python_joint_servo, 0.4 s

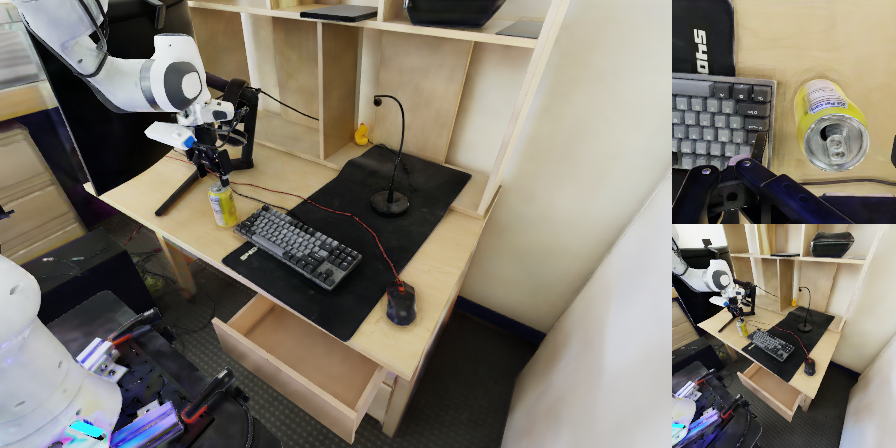R joints 18 14 7 -125 -6 137 27, 505 229 154, -1 -4 -100, -1 100 -4, 88. Camera 67 -469 631, 64 44 -63, 57 -82 1
arm.servo_j([0.312, 0.248, 0.124, -2.176, -0.101, 2.396, 0.477])
arm.gripper.move(0.088)

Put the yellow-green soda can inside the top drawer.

arm.servo_j([0.298, 0.280, 0.131, -2.146, -0.065, 2.424, 0.452])
